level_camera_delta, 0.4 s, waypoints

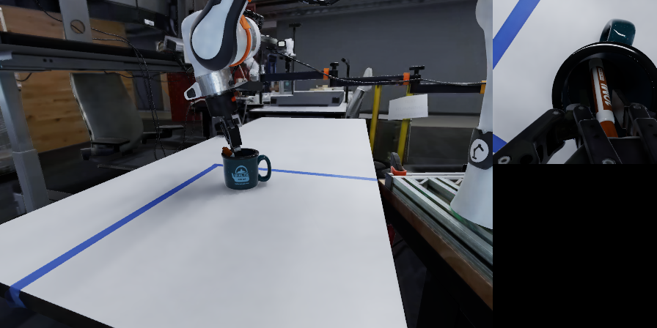R -30 187 705, 24 97 5, 24 -1 -97, 30. Camera 275, -1 29 96, 100 3 0

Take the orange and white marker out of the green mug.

R502516495500502500501
